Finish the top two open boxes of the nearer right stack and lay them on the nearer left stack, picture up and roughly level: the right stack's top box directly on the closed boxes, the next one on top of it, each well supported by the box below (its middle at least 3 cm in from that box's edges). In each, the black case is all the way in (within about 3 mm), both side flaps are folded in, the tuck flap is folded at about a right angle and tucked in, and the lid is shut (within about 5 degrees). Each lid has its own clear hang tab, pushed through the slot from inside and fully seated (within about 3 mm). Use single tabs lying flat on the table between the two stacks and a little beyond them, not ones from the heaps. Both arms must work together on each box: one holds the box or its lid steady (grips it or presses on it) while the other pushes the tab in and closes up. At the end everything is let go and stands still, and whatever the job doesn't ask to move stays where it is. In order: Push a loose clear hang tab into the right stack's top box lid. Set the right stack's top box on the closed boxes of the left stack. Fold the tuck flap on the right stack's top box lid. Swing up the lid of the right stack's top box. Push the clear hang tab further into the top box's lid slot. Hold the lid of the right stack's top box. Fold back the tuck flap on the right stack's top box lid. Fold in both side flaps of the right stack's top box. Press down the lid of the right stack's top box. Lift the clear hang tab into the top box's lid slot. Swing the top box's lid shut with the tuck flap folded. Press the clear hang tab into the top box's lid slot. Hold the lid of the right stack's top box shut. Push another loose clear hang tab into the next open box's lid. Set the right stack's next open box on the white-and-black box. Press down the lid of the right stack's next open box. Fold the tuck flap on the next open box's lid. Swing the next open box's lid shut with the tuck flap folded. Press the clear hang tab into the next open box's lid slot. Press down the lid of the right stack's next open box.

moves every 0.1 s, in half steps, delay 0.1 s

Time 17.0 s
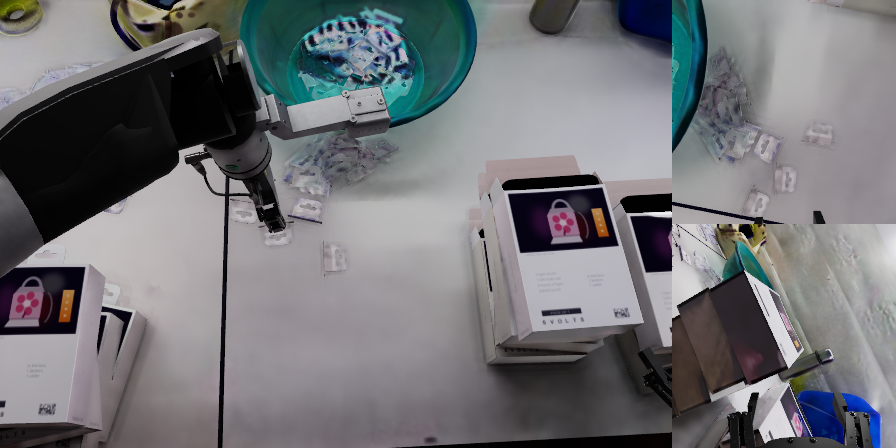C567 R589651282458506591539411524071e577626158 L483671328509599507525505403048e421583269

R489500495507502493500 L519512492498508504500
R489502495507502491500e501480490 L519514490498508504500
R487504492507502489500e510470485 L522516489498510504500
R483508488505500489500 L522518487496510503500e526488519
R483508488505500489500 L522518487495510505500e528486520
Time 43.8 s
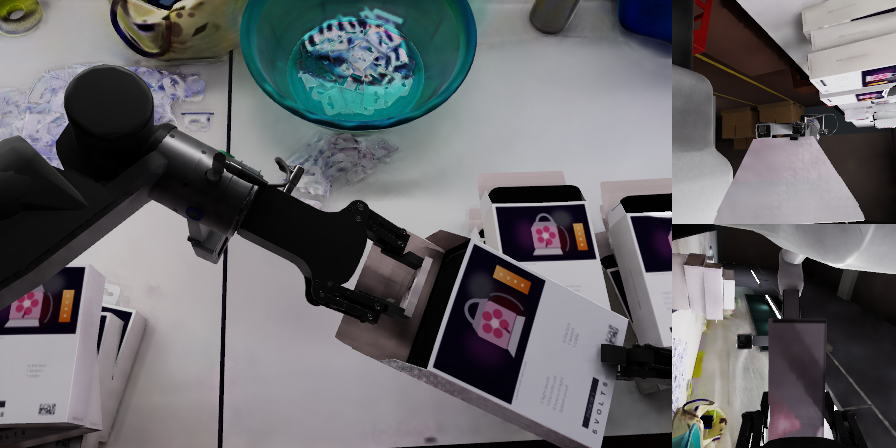C567 R556630274404472510527404489048e647614203 L517617284588530464538500592039e407588250

L496518503
L494516503
L496512501
L496510501
L496514501
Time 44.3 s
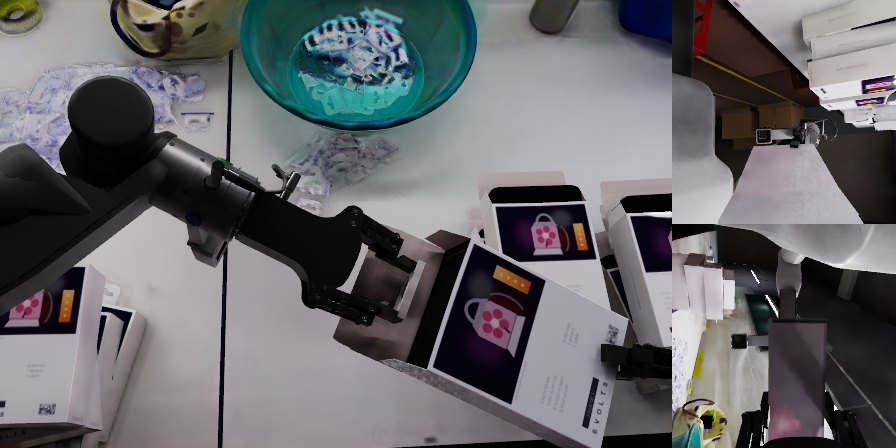C567 R556630274404472510527404489048e647614203 L516621285588530464538500593039e407589250

L496516501
L496512501
L498504500
Le502490502
Le502490502
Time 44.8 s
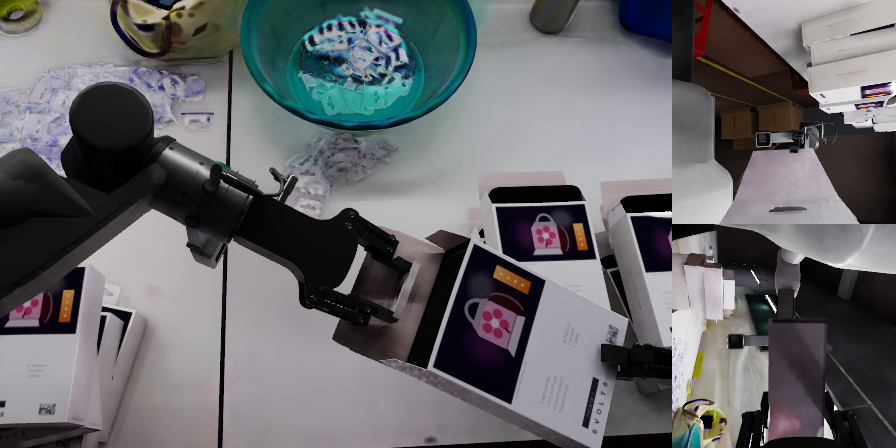C567 R556630274404472510527404489048e647614203 L516623285588530464538500593039e407589251

hold
hold
hold
hold
L500502500500500498532
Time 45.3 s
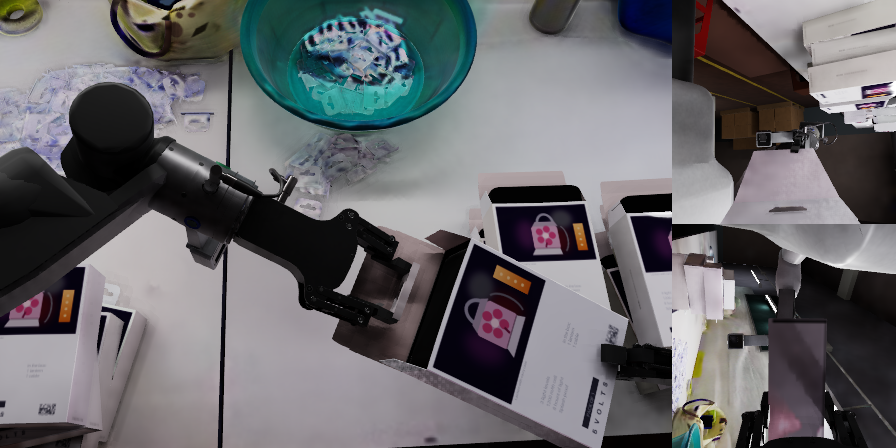C567 R556630274404472510527404489048e647614203 L516623285588530464538500593039e407588251

L500500500500500498532
L500500500500500500523
L500500500500500500505
hold
hold
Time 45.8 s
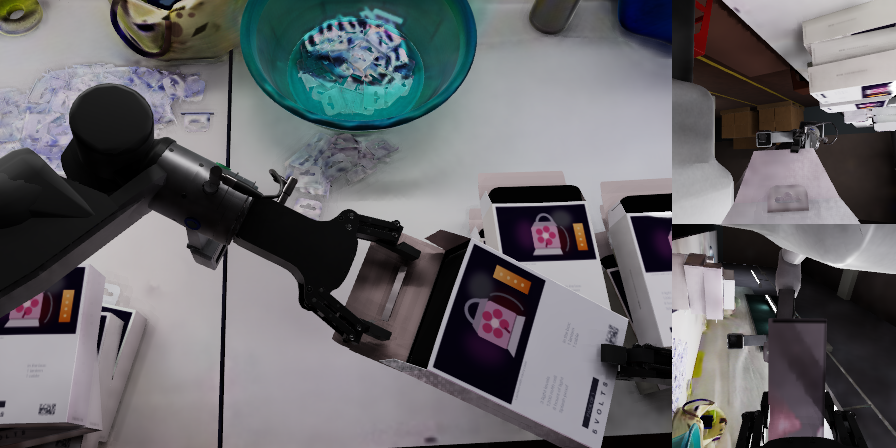C567 R556630274404472510527404489048e647614203 L516623285589529464538500593070e407588251

hold
hold
L500498500
L495484489
L491470479
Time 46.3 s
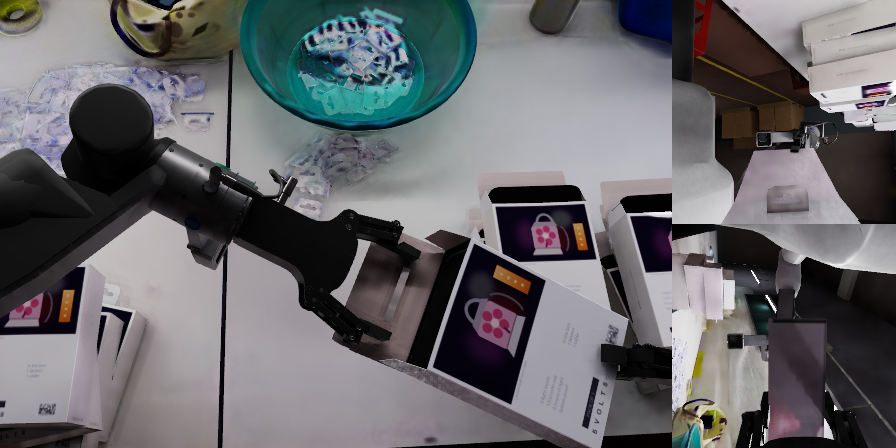C567 R556630274404472510527404489048e647614203 L516622284589529464538500593070e407588250

L488470464
L489478456
L504492466
L518502482
L525506507
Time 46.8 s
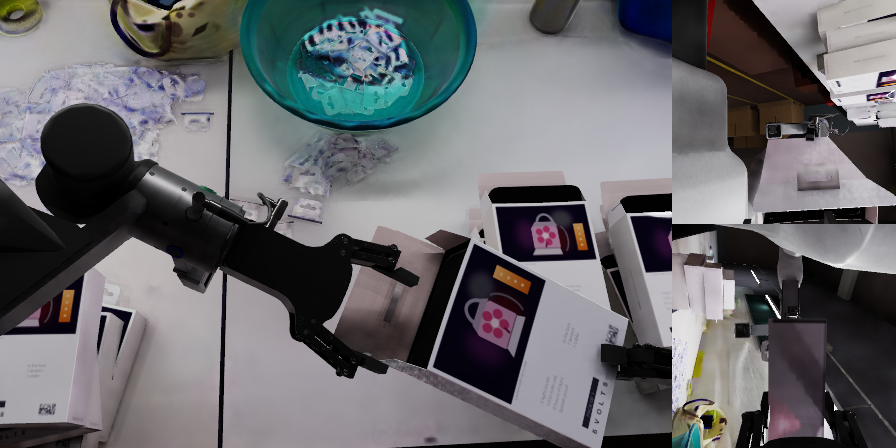C567 R557630274404472510527404489048e647614203 L515618277589529464538499593070e404587244

L529506528
L529506528
L528506518
L499494528
L468484544e507484511
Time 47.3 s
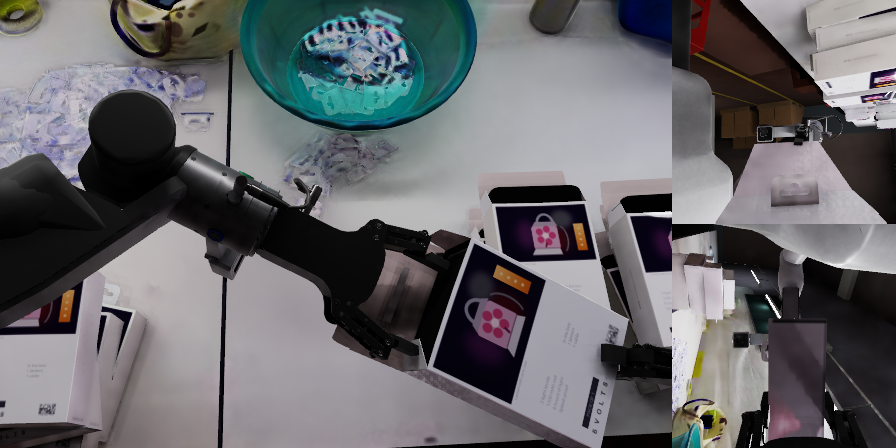C567 R557630274404472510527404489048e647614203 L521619282588529464538500592070e408587252

L481488556e515484522
L509498554
L525504523
L526508499
L513506473
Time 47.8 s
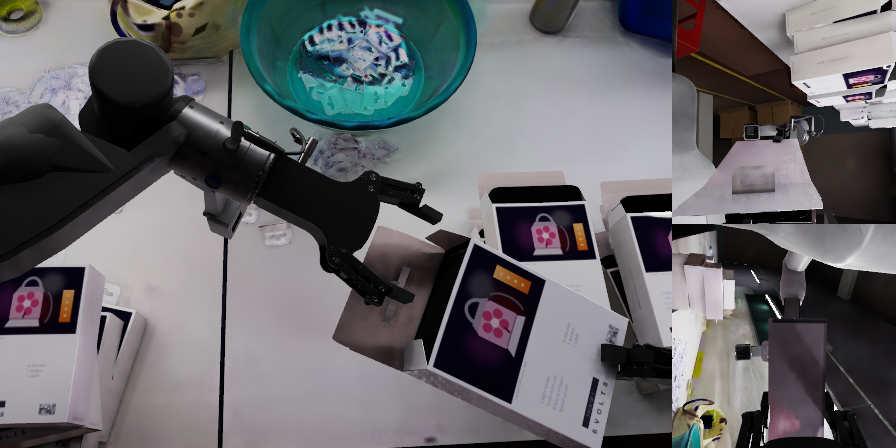C567 R557630274404472510527404489048e647614203 L521618291589529464538499593070e411585257

L499504456
L499506458
L507506463
L486498484511504495500
L459490505523508491500
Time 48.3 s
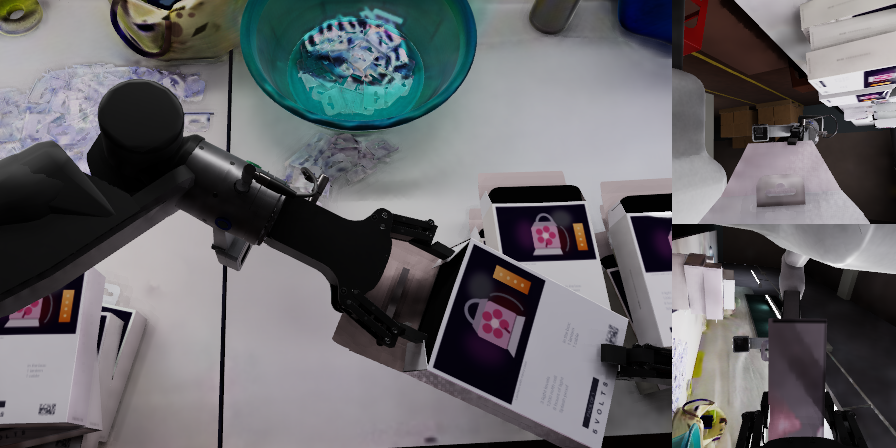C567 R557630274404472510527404489048e647614203 L522619283589529464539498592070e408585253

L445488523530508488500
L442488527530508488500
L444496527530508490500e494496485
L446502526530508490500e496496487
L461526519530508490500
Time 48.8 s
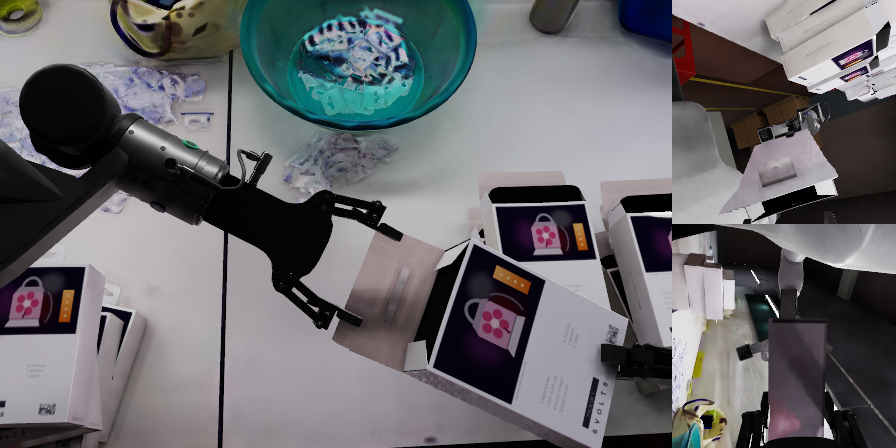C567 R557630274404472510527404489048e647614203 L509617287588529463545470584070e406586248

L476546513530508488500
L506544499513504494500
L528532489498500500500
L532532482492500503500
L526540485487498506500
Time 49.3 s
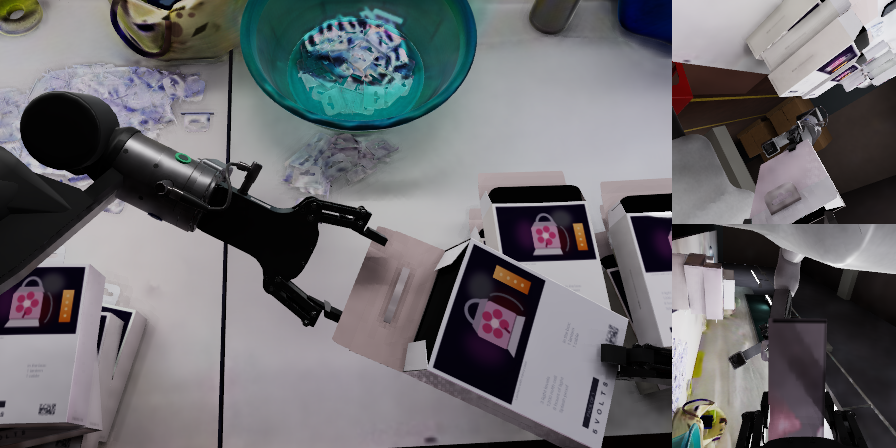C567 R557630274404472510527404489048e647614203 L509625288589529464545456577070e406588249

L520538488487496504500e508494515
L517532490492498503500e508492513
L496494498
L479458505
L466438516
